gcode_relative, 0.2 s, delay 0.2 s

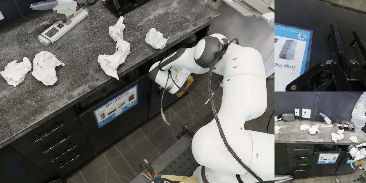R 556 -272 -290, 37 8 -93, -21 98 -1, 13. Camera 6 334 942, 42 -32 -85, -61 -79 0

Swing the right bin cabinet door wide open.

G91 G1 X-22.1 Y-5.5 Z0.2 A0.0 B0.0 C3.8 S0.4
